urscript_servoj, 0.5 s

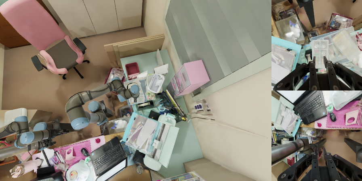R joints -3 -49 -121 -74 87 92, 165 23 347, 9 41 -91, -8 -90 -42, 22. L joints 7 -82 -112 -75 88 211, 91 716 214, 0 0 -100, -91 42 0, 33. Camera 366 594 1547, -25 11 -96, 39 92 1
servoj([-0.0478, -0.8557, -2.1137, -1.2987, 1.5181, 1.5989]) # right
rq_move(190) # right
servoj([0.1160, -1.4305, -1.9607, -1.3084, 1.5422, 3.6887]) # left
rq_move(160) # left

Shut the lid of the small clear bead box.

servoj([0.0793, -1.5221, -1.7382, -1.4396, 1.5424, 3.6517]) # left
rq_move(1) # left
